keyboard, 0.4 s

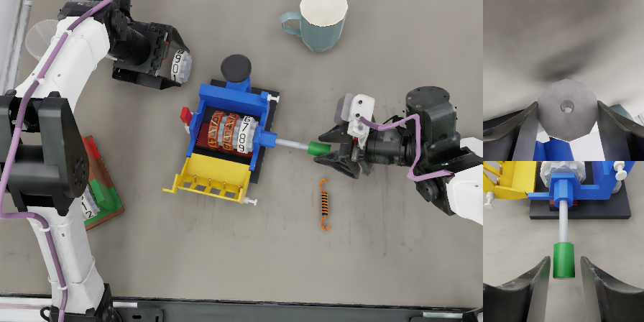R 78 806 283, -91 33 24, 25 0 97, 35. L -187 847 472, 26 94 22, 27 -29 92, 62. Camera 891, -7 95 31, 100 7 0

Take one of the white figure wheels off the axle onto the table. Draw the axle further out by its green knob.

L> a1 f13 i1 x11
